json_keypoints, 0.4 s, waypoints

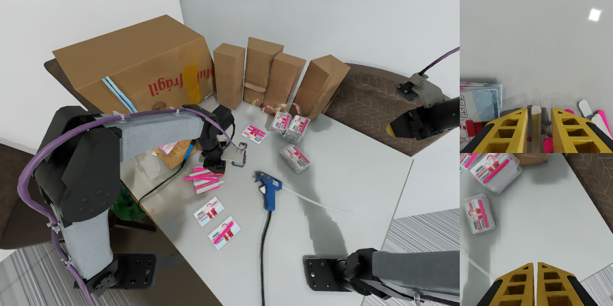R 331 -424 219, 36 14 -92, 34 -94 -1, 0. L 312 30 17, -12 -25 -96, -99 12 9, 19. Camera 61 -2 547, 51 1 -86, 1 -100 0
{"right": {"points": [287.6, -440.7, 329.5, 327.8, -414.5, 219.1, 334.6, -433.3, 218.9]}, "left": {"points": [325.8, 59.6, 132.9, 292.3, 32.0, 19.3, 331.1, 27.4, 15.7]}}

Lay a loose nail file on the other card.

{"right": {"points": [287.7, -440.8, 329.6, 327.8, -414.5, 219.1, 334.6, -433.3, 218.9]}, "left": {"points": [327.6, 60.1, 131.9, 294.8, 33.0, 18.1, 332.6, 28.4, 14.7]}}
